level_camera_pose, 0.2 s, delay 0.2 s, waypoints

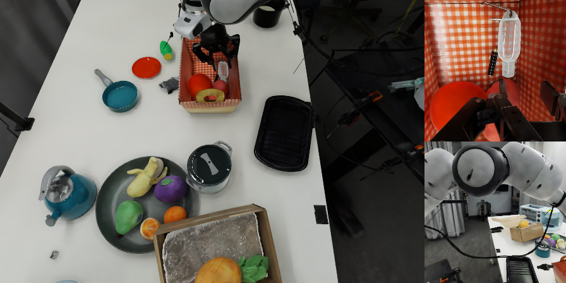R 31 585 563, 25 97 -3, 97 -25 0, 45. Camera 677, 0 89 45, 100 0 0
R508646391525597497597475500045

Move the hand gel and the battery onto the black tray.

R506647391524597499597476499046
